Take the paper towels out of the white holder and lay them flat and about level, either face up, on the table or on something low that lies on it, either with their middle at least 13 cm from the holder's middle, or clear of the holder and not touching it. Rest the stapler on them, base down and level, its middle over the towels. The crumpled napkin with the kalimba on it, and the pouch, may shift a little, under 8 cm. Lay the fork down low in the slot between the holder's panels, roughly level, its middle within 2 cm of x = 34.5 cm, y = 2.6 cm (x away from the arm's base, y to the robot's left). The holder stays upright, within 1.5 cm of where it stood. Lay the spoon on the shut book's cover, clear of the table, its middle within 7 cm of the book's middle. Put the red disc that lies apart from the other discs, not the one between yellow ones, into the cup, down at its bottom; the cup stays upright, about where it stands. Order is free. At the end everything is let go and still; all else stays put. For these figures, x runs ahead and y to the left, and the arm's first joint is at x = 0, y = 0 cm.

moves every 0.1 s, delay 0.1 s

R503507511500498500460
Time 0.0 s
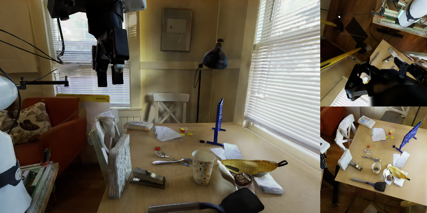C513 R472512339505599485438515577087e351445326

R505514521501496501460
R508522533501494501462
R510527541502492501472
R511529544502492501482
R511529544502493501492
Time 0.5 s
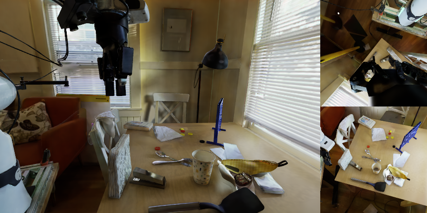C513 R474517346504599485433514573050e355444326

R511528544502493501500
R511528544503493501500
R511528544503493501500
R511528544503494501500
R511528544502494501500
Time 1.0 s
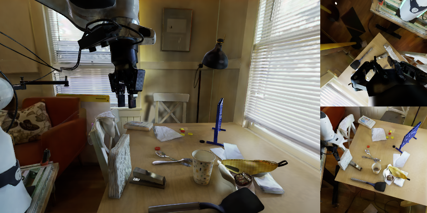C513 R478528362504599488425511565046e365440329

R511528544502494501500
R511528544502493501500
R512528544503493501500
R512527545503493501500
R513526545503493501500
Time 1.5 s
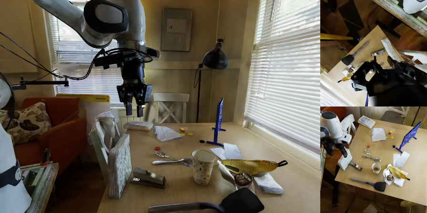C513 R480538375503599489419509558046e375437333

R514525545503493502500
R514525546503493502500
R515525546503492502500
R515525546502492502500
R515526546502491502500
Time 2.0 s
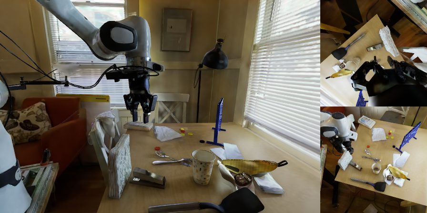C513 R484549391503600491414507550046e388435340

R515526546503491501500
R515526547503491501500
R514526546503491501500
R514526546503491502500
R514526547503491502500
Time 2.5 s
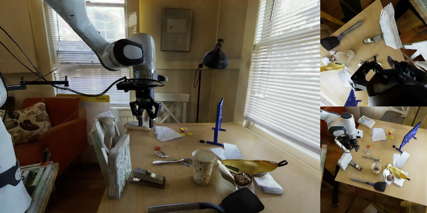C513 R487558404503600493409506542046e399436349

R515527547503492502500
R515527547503492501500
R515527547503491501500
R515527547503491501500
R514527548503491502500
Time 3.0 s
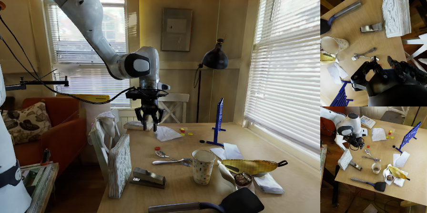C513 R490568419502600494406504533046e410440358

R514527548504491502500
R515528548504491502500
R515528548504492501500
R512520536503494501500
R511518534503494501500
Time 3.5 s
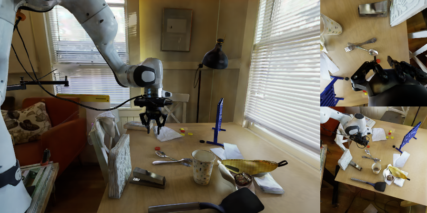C513 R494578433501600497403502523046e420446368

R510515531502494501500
R510514531503494500500
R508510525502496500500
R507510522502496500500
R507508520502496500500
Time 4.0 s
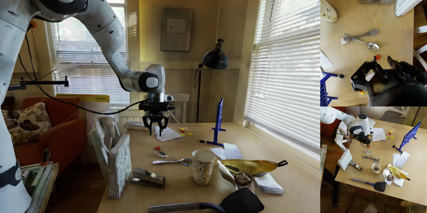C513 R496583442500600498402501518046e426452373

R507507518502496500500
R506506517502497500500
R505506516502497500500
R505506515502497500500
R505505515502497500500
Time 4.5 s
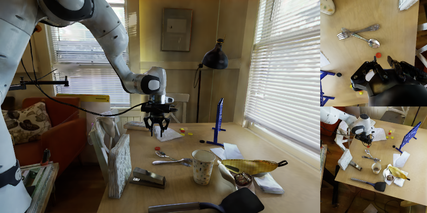C513 R497586446500600498401500515046e428455376

R505505515502497500500
R504503513
R503502510
R503500508
R502499507
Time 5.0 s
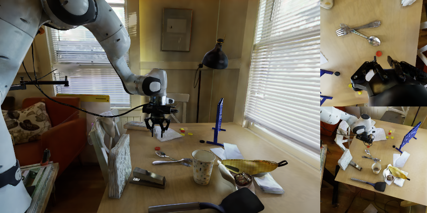C513 R498588448499600499401500514046e430456378

R502499506
R502499506
R501500505
R501500504
R500500503
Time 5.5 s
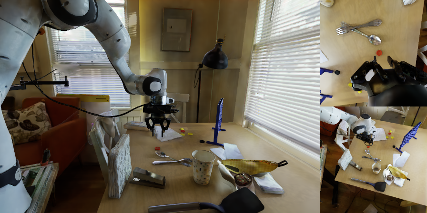C513 R499588449500600500401500512046e430457378

hold
hold
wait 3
R500511500
R499522501
R499534500
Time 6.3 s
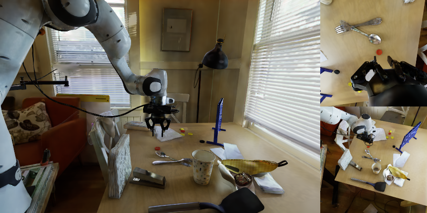C513 R499588450500600500401500512046e431458378

R500539500
R501533499
R502528499
R504521499
R504517499
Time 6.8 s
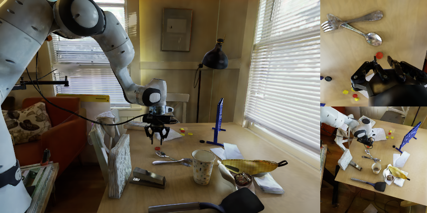C513 R497601451499600501401498512046e435463382

R504511498
R505509498
R505508497
R505509497
R504510497
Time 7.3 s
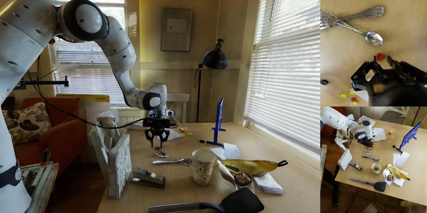C513 R497605451498600502401498512046e436465383

R504508497
R504508497
R504508497
R504506497
R504506496
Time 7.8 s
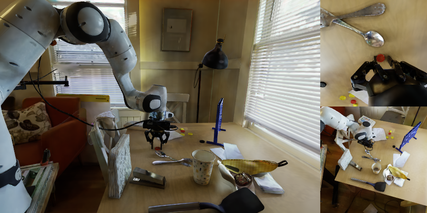C513 R498607451498600502401498513046e437467384

R504506496
R504506496
R504506496
R503506496
R503506496
R502506496
R502506496
R502506496
R501506497
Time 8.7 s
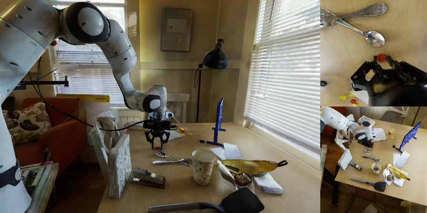C513 R498608451500600501401499512046e437467384

R501506497
R501506497
R501506497
R500506497
R501506497
R501506497
R500501497
R500497497
R500497497
R501497497
R500497497499500500460
R500497497499500500460
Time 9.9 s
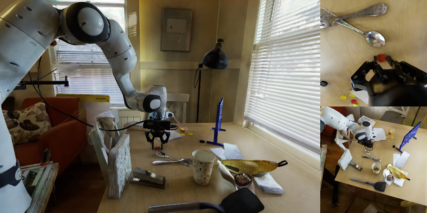C513 R498607451500600501401500512045e437467384

R499495497499500500460
R498495496499500500466
R498495496499500500471
R498495496499500500471
R498495496499500500471
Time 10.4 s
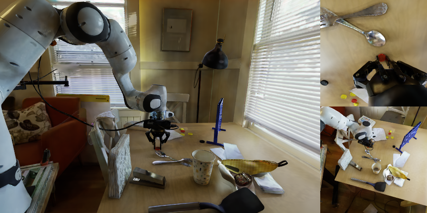C513 R499607451500600501401500512029e437466384

R498495496
R498495496
R498495496
R498495496
R498495496
R498495496
R498495496
R498495496
R498495496
R498495496
R498495496
R498495496
R498495496
R498495496
R498495496
R498495496
R498495496
R498480496
R498465495
R504452488
R507441480
R512442470
R515448462
R515457456
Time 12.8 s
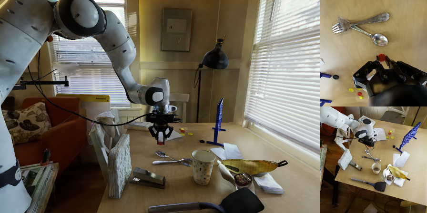C513 R504597448502600501401502513029e435462380

R513464454499499503490
R511467455499499503490
R510466457500499503490
R510465459500498503490
R509464460501498503490
